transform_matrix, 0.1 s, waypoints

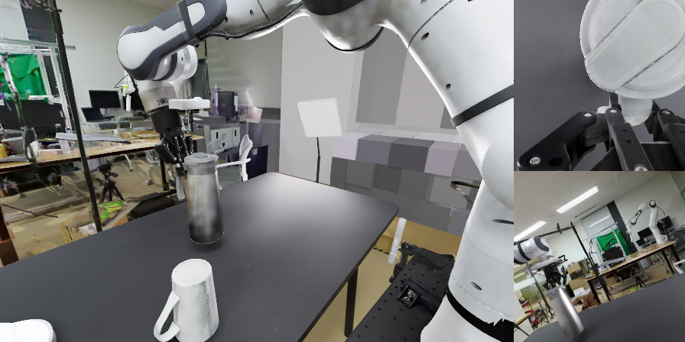R 637 145 230, -25 -14 -96, -49 87 0, 27. Camera 20 426 430, 71 -63 -30, -66 -75 0
matrix: -0.832 -0.495 -0.249 0.637 -0.475 0.869 -0.140 0.145 0.286 0.001 -0.958 0.230; gripper: 0.027

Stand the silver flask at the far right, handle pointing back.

matrix: -0.838 -0.491 -0.239 0.638 -0.472 0.871 -0.133 0.144 0.274 0.002 -0.962 0.230; gripper: 0.000
